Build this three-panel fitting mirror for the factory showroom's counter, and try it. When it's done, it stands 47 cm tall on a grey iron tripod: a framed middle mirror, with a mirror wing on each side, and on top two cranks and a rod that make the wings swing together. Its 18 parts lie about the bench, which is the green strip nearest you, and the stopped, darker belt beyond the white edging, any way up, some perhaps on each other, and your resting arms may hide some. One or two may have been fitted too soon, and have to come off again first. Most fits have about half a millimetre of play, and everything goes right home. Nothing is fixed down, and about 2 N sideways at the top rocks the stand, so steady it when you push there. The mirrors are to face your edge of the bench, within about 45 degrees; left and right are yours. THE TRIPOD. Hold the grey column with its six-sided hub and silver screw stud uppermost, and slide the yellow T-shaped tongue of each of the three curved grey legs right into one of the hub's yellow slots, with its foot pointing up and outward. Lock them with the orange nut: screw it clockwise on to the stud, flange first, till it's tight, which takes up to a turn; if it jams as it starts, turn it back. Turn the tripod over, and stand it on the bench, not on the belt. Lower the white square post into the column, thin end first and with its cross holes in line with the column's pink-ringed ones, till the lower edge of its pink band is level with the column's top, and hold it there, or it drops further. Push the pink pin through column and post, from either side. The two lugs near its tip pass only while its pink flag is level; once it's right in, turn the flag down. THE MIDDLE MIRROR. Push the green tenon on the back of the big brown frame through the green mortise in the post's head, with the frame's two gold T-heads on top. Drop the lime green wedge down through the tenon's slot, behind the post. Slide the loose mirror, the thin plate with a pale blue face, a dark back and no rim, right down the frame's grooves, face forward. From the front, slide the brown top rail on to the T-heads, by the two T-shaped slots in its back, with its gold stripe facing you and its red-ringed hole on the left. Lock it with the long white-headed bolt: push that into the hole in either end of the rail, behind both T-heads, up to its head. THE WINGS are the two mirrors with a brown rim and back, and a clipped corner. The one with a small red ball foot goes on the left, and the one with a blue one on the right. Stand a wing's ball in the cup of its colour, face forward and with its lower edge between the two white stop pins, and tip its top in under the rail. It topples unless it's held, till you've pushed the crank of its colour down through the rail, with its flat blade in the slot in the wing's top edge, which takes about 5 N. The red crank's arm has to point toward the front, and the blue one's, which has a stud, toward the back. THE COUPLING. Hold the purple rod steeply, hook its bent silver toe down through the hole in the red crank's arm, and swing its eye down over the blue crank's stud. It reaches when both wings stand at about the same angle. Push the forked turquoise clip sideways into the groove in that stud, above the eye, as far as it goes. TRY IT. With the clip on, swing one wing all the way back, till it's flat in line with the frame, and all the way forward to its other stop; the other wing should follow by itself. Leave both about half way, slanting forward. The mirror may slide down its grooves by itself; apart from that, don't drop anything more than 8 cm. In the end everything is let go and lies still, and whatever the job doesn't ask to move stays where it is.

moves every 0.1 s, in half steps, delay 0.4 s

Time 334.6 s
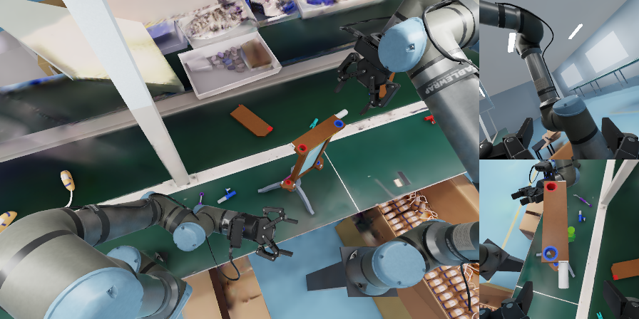C562 R566645367465590474441500581087 L539695287593479470483548414088

L478564432531542522500
L466570433534546522500
L454574440535548524500
L442576448536550526500
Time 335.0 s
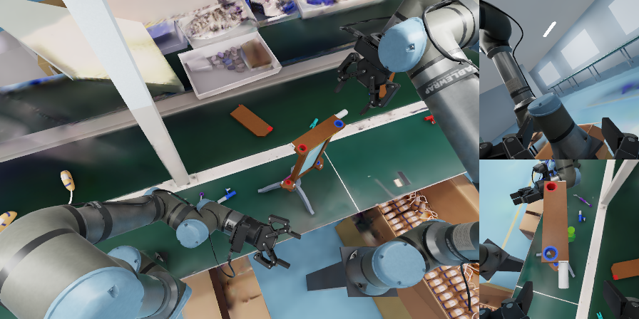C562 R566645367465590474441500581087 L538703277586494450461556427088

L433576462538552525500
L425574475538552525500
L419570487536552523500
L416564500535548524500
